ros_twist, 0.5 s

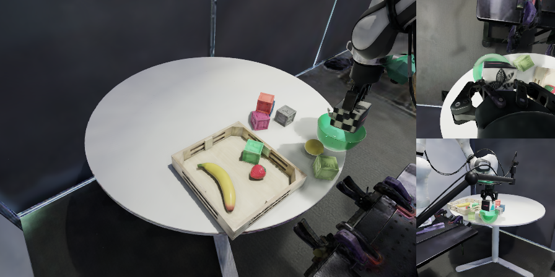R 403 -222 150, -13 -1 -99, -11 99 0, 70. Camera 222 490 608, 56 -44 -71, -61 -79 1

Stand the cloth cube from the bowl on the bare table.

twist: {linear: {x: 0.005, y: -0.003, z: 0.002}, angular: {x: 0.00, y: 0.00, z: 0.01}}
gripper: {position: 0.030}
